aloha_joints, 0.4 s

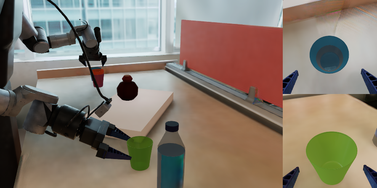R joints 10 -49 29 -105 52 45 17, 379 -414 63, 88 -32 -35, -34 -94 0, 103. L joints -28 39 6 -74 -5 83 19, 422 600 114, 18 69 -70, 97 -26 0, 103. Camera 195 -1119 467, 29 91 -31, 95 -30 -1
[-0.491, 0.677, 0.106, -1.289, -0.087, 1.451, 0.340, 0.99, 0.172, -0.859, 0.510, -1.839, 0.904, 0.789, 0.296, 0.99]

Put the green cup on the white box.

[-0.491, 0.677, 0.106, -1.289, -0.087, 1.451, 0.340, 1.00, 0.111, -0.846, 0.509, -1.763, 0.887, 0.756, 0.302, 1.00]
